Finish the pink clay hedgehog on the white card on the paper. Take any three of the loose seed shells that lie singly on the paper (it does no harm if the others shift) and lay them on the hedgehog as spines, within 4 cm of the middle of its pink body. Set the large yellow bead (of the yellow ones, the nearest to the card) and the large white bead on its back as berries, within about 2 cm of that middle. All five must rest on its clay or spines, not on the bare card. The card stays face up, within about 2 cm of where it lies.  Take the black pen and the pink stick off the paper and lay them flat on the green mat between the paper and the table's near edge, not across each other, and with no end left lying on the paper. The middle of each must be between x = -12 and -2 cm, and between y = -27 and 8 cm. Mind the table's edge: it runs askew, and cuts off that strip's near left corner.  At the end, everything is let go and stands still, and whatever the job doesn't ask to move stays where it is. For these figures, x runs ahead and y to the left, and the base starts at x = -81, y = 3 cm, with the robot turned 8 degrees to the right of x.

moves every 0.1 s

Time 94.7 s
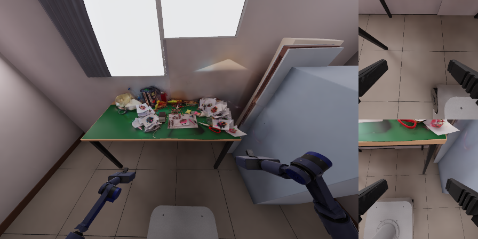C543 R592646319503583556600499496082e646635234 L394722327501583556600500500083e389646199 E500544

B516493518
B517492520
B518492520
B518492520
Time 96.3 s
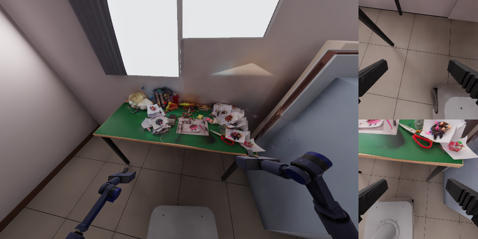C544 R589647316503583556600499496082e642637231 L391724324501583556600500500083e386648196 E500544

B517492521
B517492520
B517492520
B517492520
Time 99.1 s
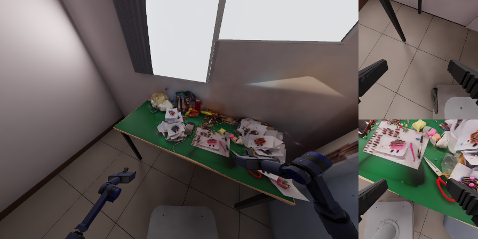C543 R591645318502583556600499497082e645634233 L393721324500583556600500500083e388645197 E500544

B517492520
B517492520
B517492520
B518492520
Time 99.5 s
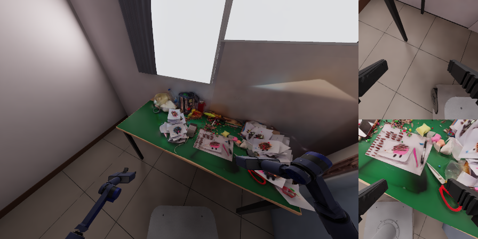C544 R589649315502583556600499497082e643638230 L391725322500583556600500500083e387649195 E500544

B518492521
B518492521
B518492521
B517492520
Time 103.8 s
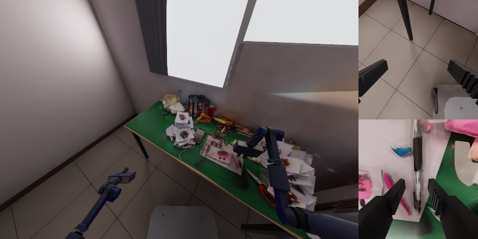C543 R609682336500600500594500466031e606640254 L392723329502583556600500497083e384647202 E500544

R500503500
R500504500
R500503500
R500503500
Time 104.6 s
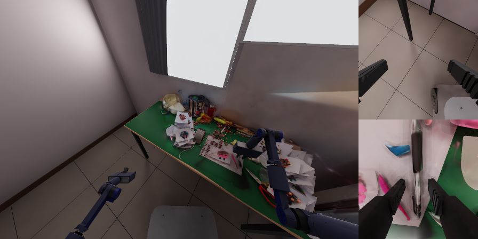C543 R609685336500600500594500466031e606640253 L392723329502583556600500497083e384647202 E500544

R500503500
R500504500
R499504500
R499503500
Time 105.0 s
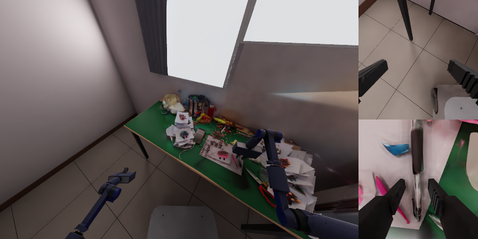C543 R609686336500600500594500466031e606640253 L392723329502583556600500497083e384647202 E500544

R500503500
R500500500
R500500500
R500500500
R500499500
R500499500
hold
R500500500500500500495
R500500500500500500495
R500500500500500500491
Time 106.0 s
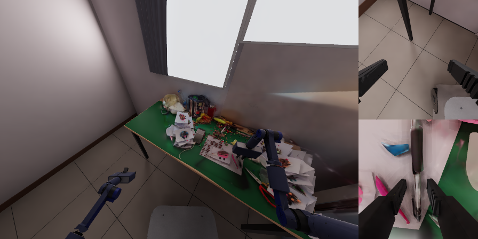C543 R609686336500600501594500466026e606640253 L392723329502583556600500497083e384647202 E500544

R500500500500500500491
R500500500500500500491
R500500500500500500491
R500500500500500500492
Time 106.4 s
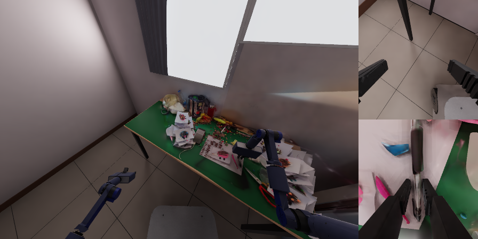C543 R609686336500600501594500466014e606640253 L392723329502583556600500497083e384647202 E500544

R500500500500500500493
R500500500500500500494
R500500500500500500495
R500500500500500500495
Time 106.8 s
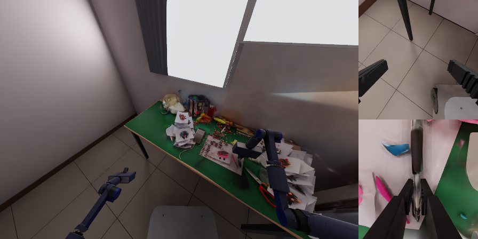C543 R609686336500600501594500466009e606640253 L392723329502583556600500497083e384647202 E500544

R500500500500500500495
R500500500500500500506
R500491500
R500482500
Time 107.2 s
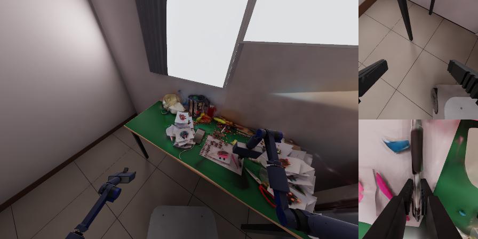C543 R609684335500600500594500466009e606640253 L392723329502583556600500497083e384647202 E500544

R493473490500492500500
R485466481500484500500
R490480488500490500500
R498495497
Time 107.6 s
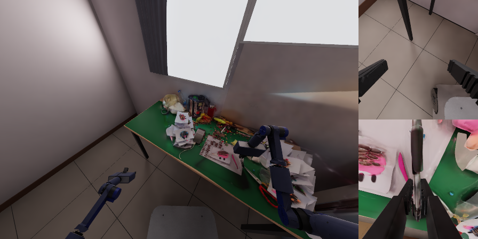C543 R604674331499600500598501479009e608640253 L392723329502583556600500497083e384647202 E500544

hold
hold
R496501497501495499500e505501496
R482505485502482497500e515504485
R464510466502466496500e527506472
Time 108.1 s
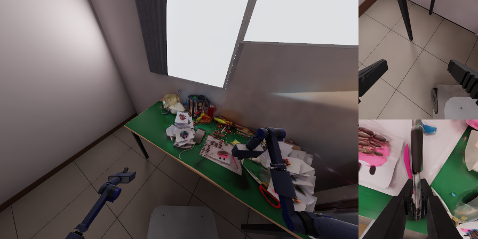C543 R599675327502600502600498498009e612641249 L392723329502583556600500497083e384647202 E500544

R451517445501456497500e535506464
R449520427498455499500e538503461
R456519423496460501500e533500466
R473512444496474502500e522499478
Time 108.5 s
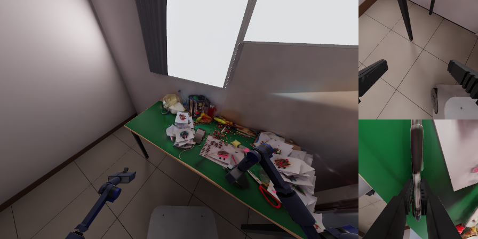C543 R578682299501600500584499555009e624642235 L392723329502583556600500497083e384647202 E500544

R491505477498490501500e509499492
R499501496
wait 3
R500501500
R500503500
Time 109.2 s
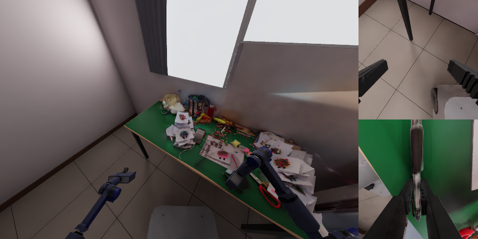C543 R577683296500600499580501559009e626642232 L392723329502583556600500497083e384647202 E500544

R500503500
R500503500
R500503500
R500503501
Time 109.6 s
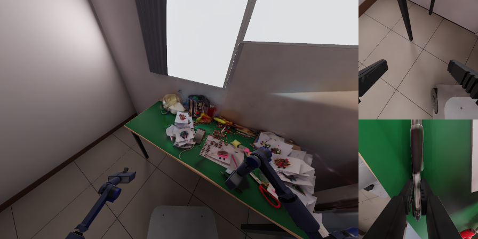C543 R577684297500600500581500559009e626642232 L392723329502583556600500497083e384647202 E500544

R500503501
R500503500
R500503500
R500503500e504498502
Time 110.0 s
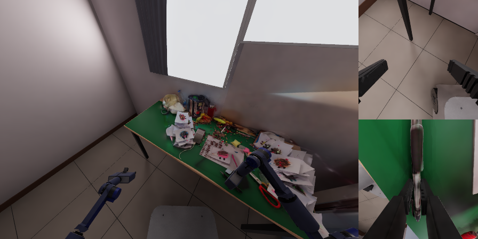C543 R577685297500600500581500559009e626642232 L392723329502583556600500497083e384647202 E500544

R500503500e504498503
R500502499
hold
hold
hold
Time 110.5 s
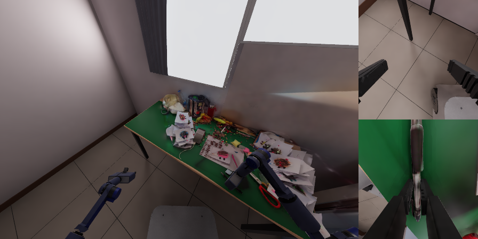C543 R577686297500600500581500559009e627642232 L392723329502583556600500497083e384647202 E500544

R500500500500501500515
R500500500500501500515
R500500500499500500508
hold
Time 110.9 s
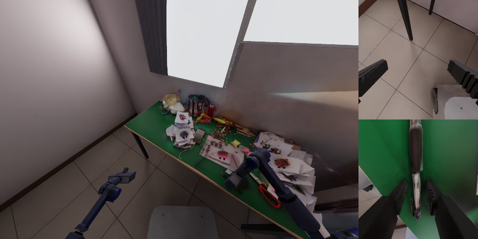C543 R577686297500600499581500559024e627642232 L392723329502583556600500497083e384647202 E500544

hold
hold
R500491500
R500482500
R506473511500508500500
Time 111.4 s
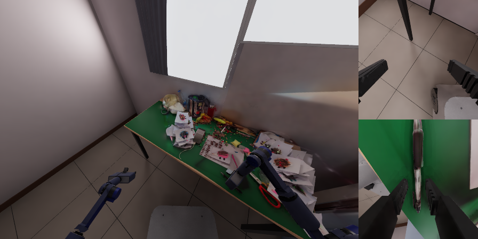C543 R578681297501600498582500557024e627641234 L392723329502583556600500497083e384647202 E500544

R512467522500516500500
R508479516501510500500
R502494505e503497506
R500500499e505498502
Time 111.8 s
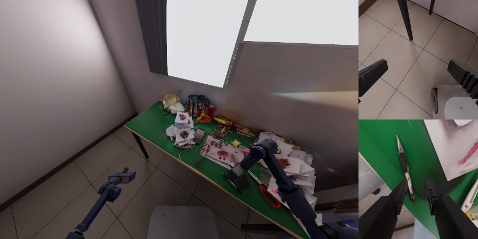C543 R580674302500600499588500547024e626640240 L392723329502583556600500497083e384647202 E500544

hold
hold
hold
R503502512500505500500e495501503
R514505539502516500500e482503510
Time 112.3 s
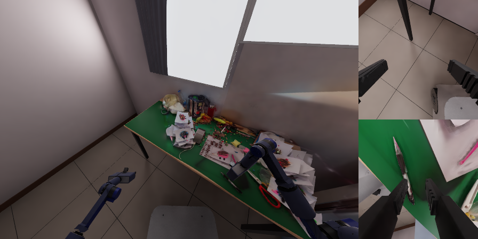C543 R582675306501600500591500542024e624640241 L392723329502583556600500497083e384647202 E500544

R527510561503526500500e469504516
R535515563501530501500e462503520
R532517548498527501500e464501519
R521513527498518501500e476499514
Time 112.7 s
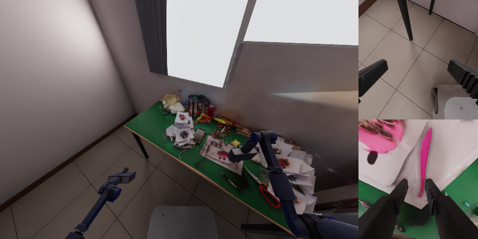C543 R596681327501600500600499505024e612641248 L392723329502583556600500497083e384647202 E500544

R507505509499507501500e490499505
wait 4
R500501500
R501502499
R501503499500499500500
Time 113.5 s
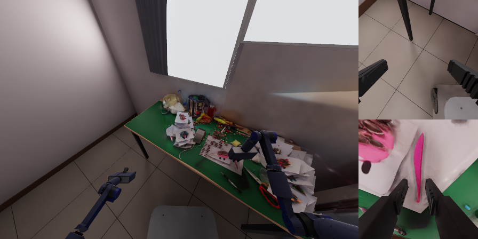C543 R597682329500600499600500501024e610641249 L392723329502583556600500497083e384647202 E500544

R501503499
R502503499
R502503499500499499500
R501502499
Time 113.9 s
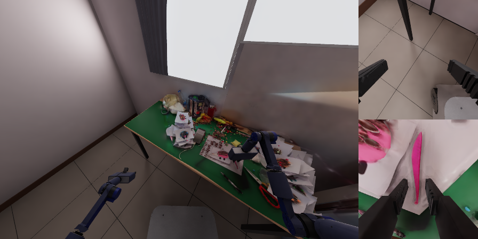C543 R598683329500600500600500502024e610641249 L392723329502583556600500497083e384647202 E500544

R500502499
R500503500
R500503500
R500503500
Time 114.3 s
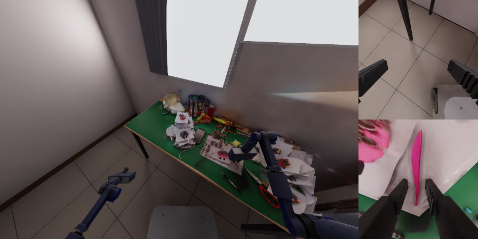C543 R598684328500600500600500502024e610642248 L392723329502583556600500497083e384647202 E500544

R500503500
R500503500
R500503500
R501503500
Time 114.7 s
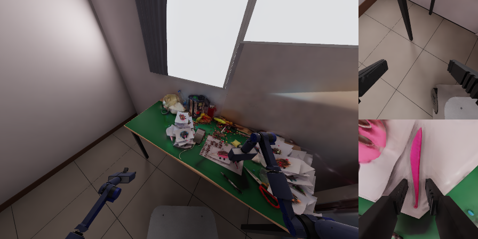C543 R598685328500600500600500502024e610642248 L392723329502583556600500497083e384647202 E500544

R501503500
R500503500
R500503500
R500503500
R500500500
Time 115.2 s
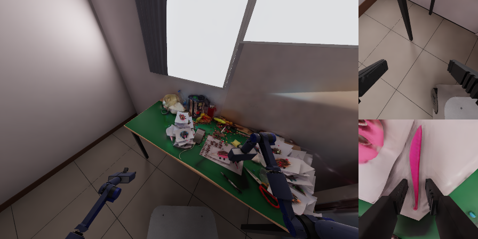C543 R598686329500600500600500502024e610642248 L392723329502583556600500497083e384647202 E500544

R500500500
R500500500
R500499500
R500499499
R500498500
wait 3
R500500499500500500495
R500500499500500500495
R501500500500500500491
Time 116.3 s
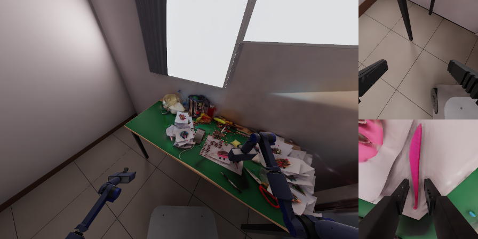C543 R598686328500600500600500502019e610642248 L392723329502583556600500497083e384647202 E500544

R500500500500500500491
R500500500500500500492
R500500500500500500494
R500500500500500500495
